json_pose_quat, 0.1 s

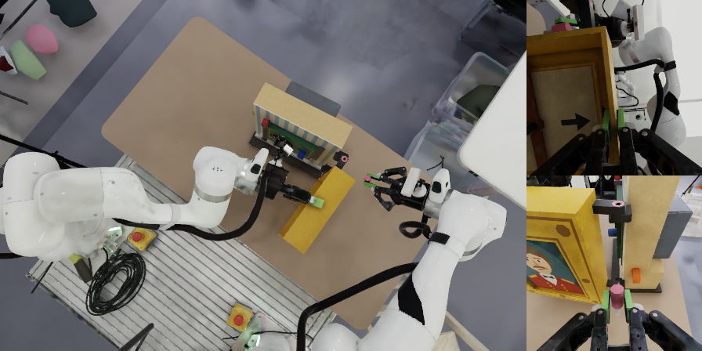R 649 -289 237, -16 84 -52, 98 19 0, 16. L 490 -194 327, 27 -96 -2, 0 -2 100, 7. Camera 361 -111 1267, 11 8 -99, 59 -81 0
{"right": {"position": [0.649, -0.289, 0.237], "rotation": [0.380, -0.554, -0.671, -0.312], "gripper": 0.016}, "left": {"position": [0.490, -0.194, 0.327], "rotation": [0.695, 0.707, 0.093, 0.097], "gripper": 0.007}}

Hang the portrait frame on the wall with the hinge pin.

{"right": {"position": [0.649, -0.273, 0.281], "rotation": [0.410, -0.533, -0.663, -0.329], "gripper": 0.000}, "left": {"rotation": [0.694, 0.707, 0.094, 0.096], "gripper": 0.000}}
